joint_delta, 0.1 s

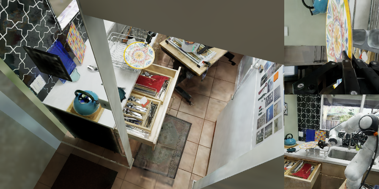R joints 1 -22 -16 -148 113 149 128, 554 -85 441, 90 29 -31, -25 -22 -94, 4. Camera 1392 833 1693, -34 -39 -86, -75 66 -1

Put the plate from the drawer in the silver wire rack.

R483473495500460552541496
